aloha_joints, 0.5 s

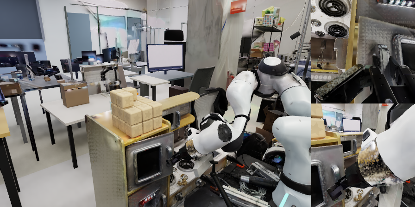R joints 130 -61 -96 -152 -131 109 108, 435 299 293, 71 11 -70, -17 99 -2, 22. Camera -146 862 863, 73 -60 -33, -63 -78 0
[2.274, -1.071, -1.683, -2.646, -2.282, 1.897, 1.890, 0.25]

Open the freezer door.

[2.365, -1.081, -1.644, -2.698, -2.211, 1.768, 2.013, 0.04]
